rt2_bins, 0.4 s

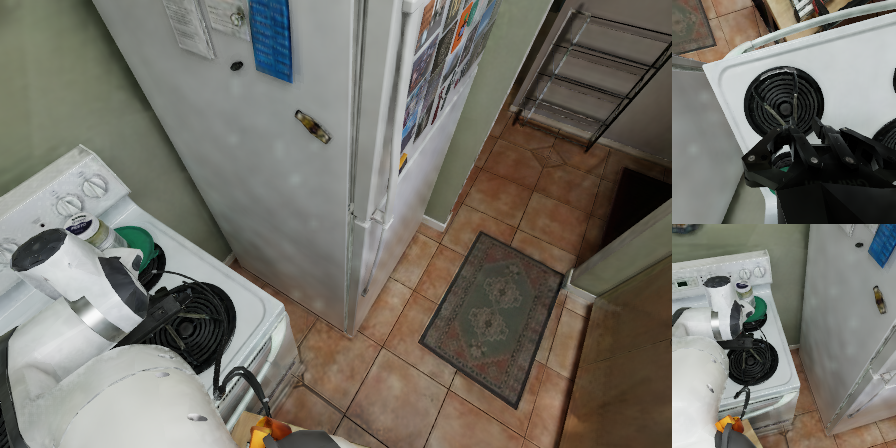R 241 467 143, 0 0 -100, -85 53 0, 34. Camera 130 35 878, 53 14 -84, 26 -97 0

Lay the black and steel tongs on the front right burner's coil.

0 128 128 128 128 128 128 154
